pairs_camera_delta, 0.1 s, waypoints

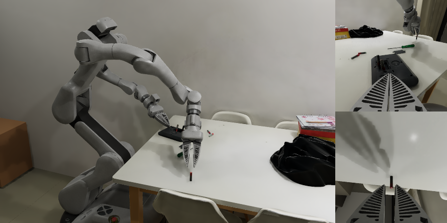R 107 241 1596, -8 89 -45, 100 4 -9, 25. L 1 83 2113, 55 63 -55, -80 21 -56, 0. Camera 838, 0 -94 -34

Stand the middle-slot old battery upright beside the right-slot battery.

R: position x=-5 y=-36 z=+32 rotation rx=+5.4 ry=+1.5 rz=-1.7 grip=+2 | L: position x=-4 y=+9 z=+10 rotation rx=+1.0 ry=-1.5 rz=+1.2
